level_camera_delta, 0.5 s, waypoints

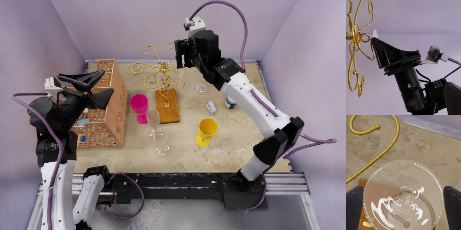R 54 499 554, -32 33 89, 94 -1 34, 70. L -221 449 369, 34 -1 94, 0 -100 -1, 87. Camera 859, 0 88 48, 100 0 0

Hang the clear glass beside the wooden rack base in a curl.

R502503496498499500483 L500500500499500500500
